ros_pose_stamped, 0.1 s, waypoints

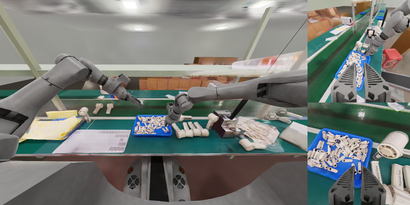R 301 -92 71, 40 13 -91, 28 -96 -1, 25. L 275 124 299, 26 -66 -70, -93 -37 0, 30. Base. Camera -238 27 601, 87 0 -50, 0 -100 0
right_pose: {position: {x: 0.3010, y: -0.0924, z: 0.0708}, orientation: {x: -0.967, y: -0.137, z: -0.213, w: 0.035}}
right_gripper: {position: 0.0255}
left_pose: {position: {x: 0.2751, y: 0.1240, z: 0.2989}, orientation: {x: 0.765, y: -0.516, z: 0.318, w: 0.216}}
left_gripper: {position: 0.0299}
base: {forward: 0.0000, left: 0.0000, turn_left: 0.000}

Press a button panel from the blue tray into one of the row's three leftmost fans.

right_pose: {position: {x: 0.2973, y: -0.0959, z: 0.0594}, orientation: {x: -0.967, y: -0.138, z: -0.212, w: 0.035}}
right_gripper: {position: 0.0265}
left_pose: {position: {x: 0.2761, y: 0.1245, z: 0.2999}, orientation: {x: 0.766, y: -0.515, z: 0.317, w: 0.216}}
left_gripper: {position: 0.0292}
base: {forward: -0.0001, left: 0.0000, turn_left: 0.000}
